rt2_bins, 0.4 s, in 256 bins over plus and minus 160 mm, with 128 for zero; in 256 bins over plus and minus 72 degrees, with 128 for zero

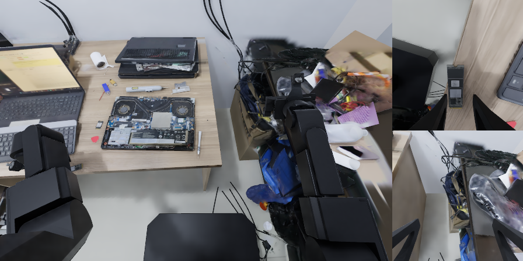R 612 -276 157, 85 -11 -52, -3 -99 15, 99. L 420 488 28, 1 1 -100, 95 32 1, 33. Base. Camera 218 27 630, 50 0 -87, 0 -100 0

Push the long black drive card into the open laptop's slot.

0 128 128 128 128 128 128 2 125 129 123 128 128 128 170 128 128 128
